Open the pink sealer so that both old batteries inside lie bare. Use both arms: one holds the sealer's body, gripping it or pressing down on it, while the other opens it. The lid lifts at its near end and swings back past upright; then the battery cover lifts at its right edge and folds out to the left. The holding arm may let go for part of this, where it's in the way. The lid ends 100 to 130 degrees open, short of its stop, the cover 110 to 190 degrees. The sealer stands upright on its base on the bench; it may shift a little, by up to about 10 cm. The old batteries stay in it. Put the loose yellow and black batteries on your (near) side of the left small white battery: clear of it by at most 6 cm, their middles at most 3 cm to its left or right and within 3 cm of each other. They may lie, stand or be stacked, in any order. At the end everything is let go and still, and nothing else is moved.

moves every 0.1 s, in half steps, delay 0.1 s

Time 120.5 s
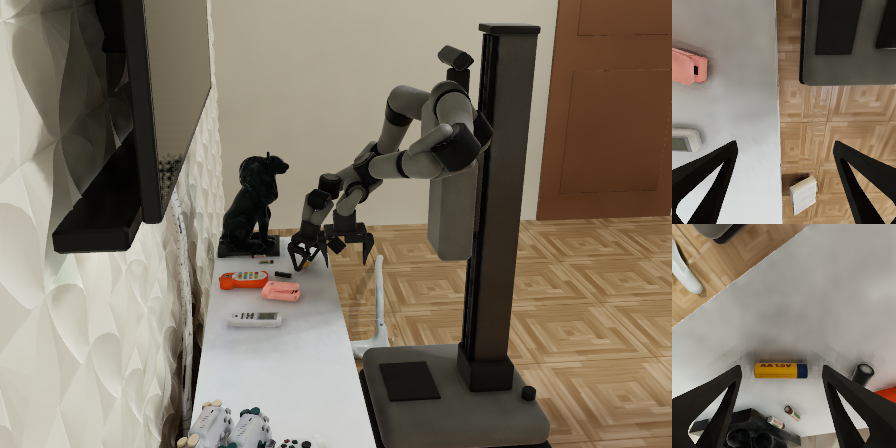C520 R474701724481598508458499409077e535636795 L504674662503600502600497509089e559585611

R500504500500500500464
R503502499500498500464e495492502
R504500497500498500479e493492501
R503500499501500498492
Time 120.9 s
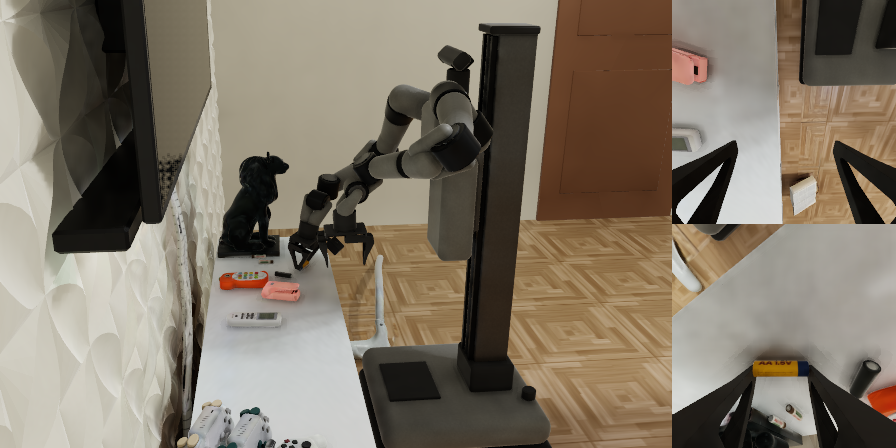C520 R473701725480598508458499409049e535636795 L504674662503600502600497509089e559585611

R504502497501500498492
R504502497501500498492
R504502500
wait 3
R503482499500494500490
R502464501501488503490
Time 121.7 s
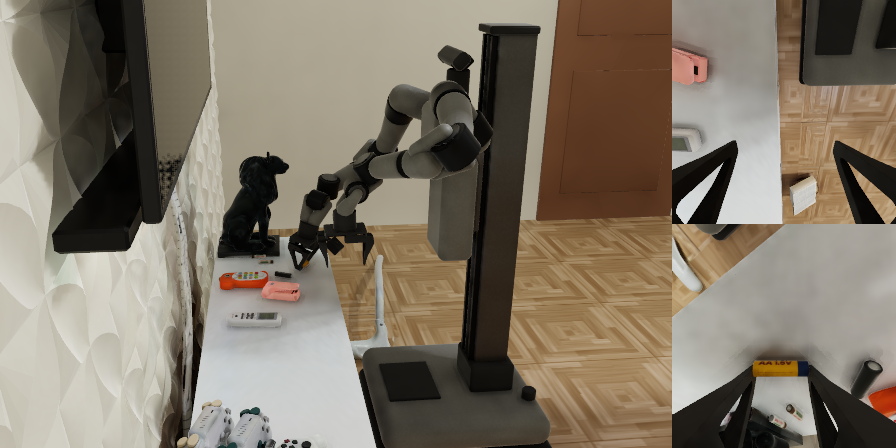C520 R473701725482598508458500409049e534634795 L504674662503600502600497509089e559585611

R490458502501478507490
R480464504500470509490e482452518
R472480507497466510490e483454516
R466488510498464513490
